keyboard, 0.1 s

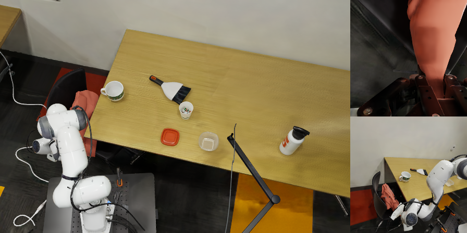R -647 2020 803, 37 86 35, 85 -46 24, 20. Camera 1928, 0 89 45, 100 0 0

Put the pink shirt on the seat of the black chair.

> z40
